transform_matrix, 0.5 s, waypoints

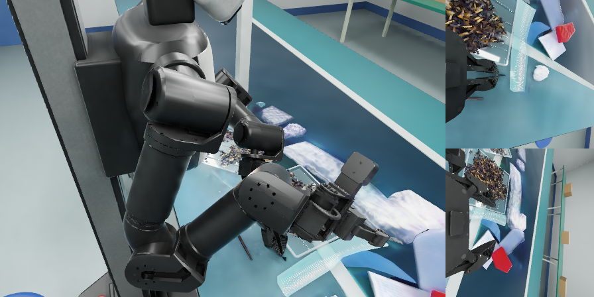R 372 -335 225, 77 21 -60, 27 -96 1, 92. L 235 -230 21, 14 -54 -83, -96 -26 0, 6. Camera -92 -696 812, 25 75 -61, 95 -32 0
right matrix: 0.574 0.273 0.772 0.372 0.172 -0.962 0.212 -0.335 0.801 0.011 -0.599 0.225; gripper: 0.092
left matrix: 0.221 -0.965 0.144 0.235 -0.797 -0.263 -0.544 -0.230 0.562 0.005 -0.827 0.021; gripper: 0.006

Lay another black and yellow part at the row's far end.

left matrix: 0.222 -0.964 0.145 0.235 -0.797 -0.265 -0.543 -0.229 0.562 0.005 -0.827 0.017; gripper: 0.021
